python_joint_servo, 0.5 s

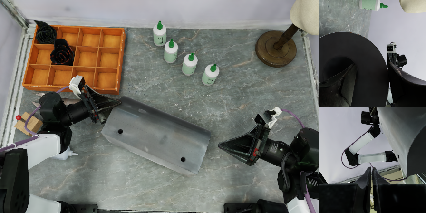R joints -12 49 24 -7 -71 74, 204 -172 224, 45 88 -17, -29 -4 -96, 0. L joints 0 102 33 46 58 -75, 345 143 122, 49 -85 -19, 17 -12 98, 53. Camera 116 2 866, 29 0 -96, -1 -100 0
right.servo_j([-0.201, 0.848, 0.420, -0.123, -1.245, 1.286])
right.gripper.move(0.000)
left.servo_j([-0.003, 1.774, 0.577, 0.799, 1.010, -1.305])
left.gripper.move(0.053)

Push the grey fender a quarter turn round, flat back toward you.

left.servo_j([-0.042, 1.773, 0.512, 1.010, 1.039, -1.353])
left.gripper.move(0.016)
